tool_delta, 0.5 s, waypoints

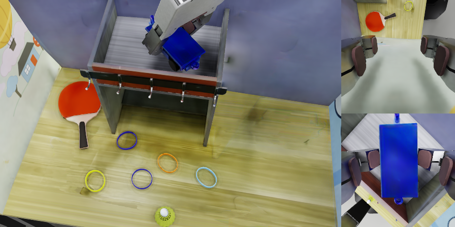R 3 688 566, -21 93 30, 83 1 56, 63. L -425 577 433, 2 100 -1, -15 -1 -99, 102. Camera 1092, 0 89 46, 100 0 0

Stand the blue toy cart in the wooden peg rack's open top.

R495501526499500500498 L500500500500500500500
